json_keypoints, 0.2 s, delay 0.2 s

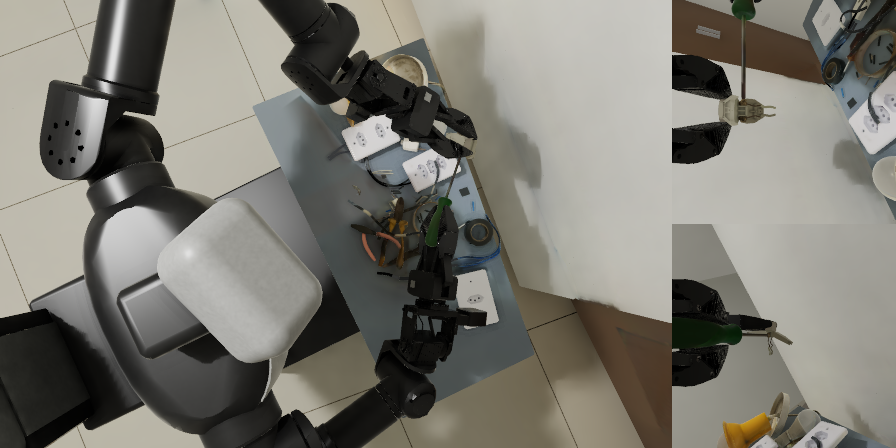R 408 -43 258, 55 84 1, -39 27 -88, 23. L 510 46 264, 59 -62 -52, 69 72 -8, 23. Camera 217 -17 1257, 0 4 -100, 90 -44 -1
{"right": {"points": [342.4, -144.0, 255.9, 416.1, -49.1, 276.4, 399.5, -37.7, 238.8]}, "left": {"points": [439.3, 121.3, 326.0, 524.7, 61.8, 262.5, 494.7, 30.8, 265.8]}}

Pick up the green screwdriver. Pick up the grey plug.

{"right": {"points": [345.8, -144.7, 265.5, 409.9, -42.8, 266.3, 407.2, -42.9, 246.5]}, "left": {"points": [438.5, 119.5, 326.3, 518.8, 54.6, 263.2, 497.2, 32.7, 265.8]}}
